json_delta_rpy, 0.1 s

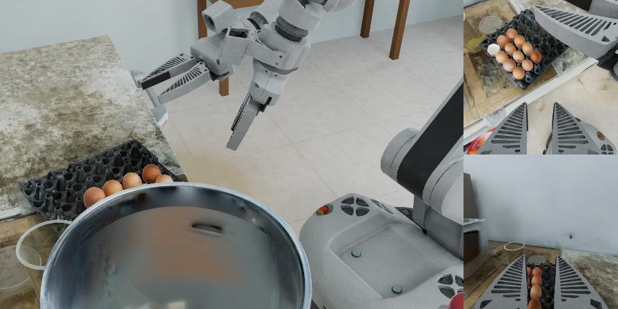R 720 -176 245, 97 7 -21, 7 -100 -1, 55. L 618 -52 172, 28 -25 -93, -67 -74 0, 49. Base. Camera 1121 686 805, -44 -66 -61, -83 56 0

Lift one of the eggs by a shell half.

{"right": {"grip": 0.47}, "base": {"forward": 4.5, "left": -1.3, "turn_left": 0.0}}
